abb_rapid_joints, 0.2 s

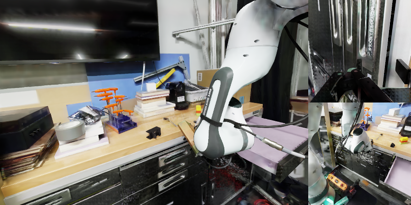R joints -5 30 8 -146 7 215 78, 569 19 285, 62 3 -79, 78 8 62, 54. Camera 89 383 657, 91 -36 -23, -38 -92 -7
MoveAbsJ [-4.7,29.6,8.1,-146.2,7.4,214.9,78.1], vmax, fine, tool0;
g_MoveTo 53.8;

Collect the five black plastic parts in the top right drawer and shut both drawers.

MoveAbsJ [-4.7,31.3,7.3,-144.5,7.6,214.9,78.5], vmax, fine, tool0;
g_MoveTo 53.6;
